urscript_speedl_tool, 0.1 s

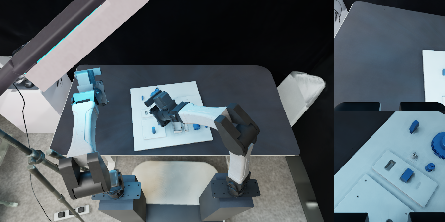R -32 867 502, -45 78 43, 69 0 72, 10. L -286 721 518, -16 70 69, 97 0 23, 0. Camera 917, 0 84 55, 100 0 0

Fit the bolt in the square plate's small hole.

speedl(in_tool([-0.015, -0.012, 0.018, 0.00, 0.00, 0.00]), a=5) # right
rq_move(255) # right
speedl(in_tool([0.000, 0.000, 0.000, 0.00, 0.00, 0.00]), a=5) # left
rq_move(255) # left
